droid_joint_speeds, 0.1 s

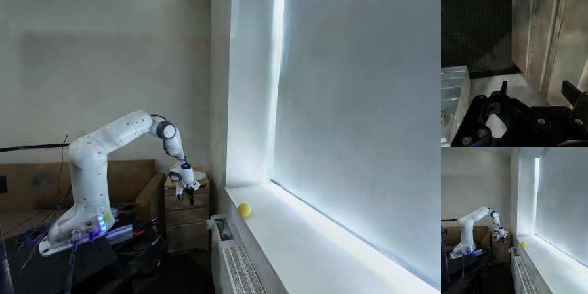R joints -4 57 16 -108 66 185 -27, 602 66 249, 30 17 -94, 58 75 32, 89. Camera -115 -781 835, 78 61 -13, 61 -79 0

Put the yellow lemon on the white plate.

[0.71, -0.79, -0.92, -0.52, -0.51, -0.50, 0.66, 0.00]
